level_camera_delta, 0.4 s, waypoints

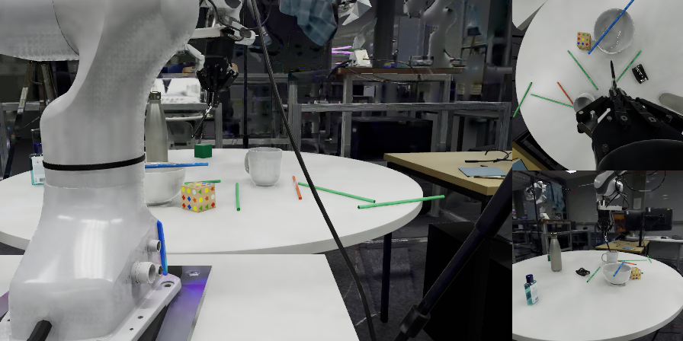R -112 37 1123, -12 98 -16, -81 0 58, 9. Camera 262, 0 19 98, 100 0 0

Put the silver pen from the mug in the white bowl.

R428555435501489499491
